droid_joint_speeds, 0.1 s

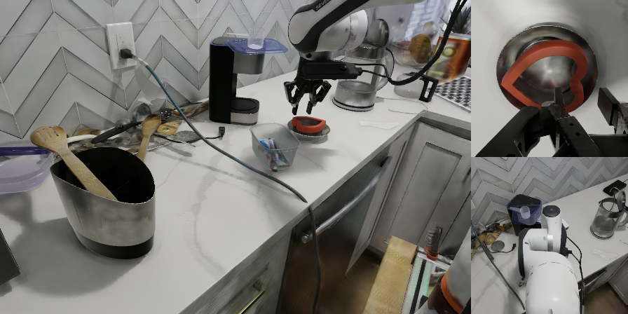R joints -7 6 -27 -119 3 132 7, 496 -334 86, 9 -8 -99, 68 73 0, 41. Camera 158 514 455, 48 -71 -52, -81 -58 5

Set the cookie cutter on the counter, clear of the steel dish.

[-0.01, 0.06, 0.00, -0.05, 0.10, 0.10, -0.07, 0.52]
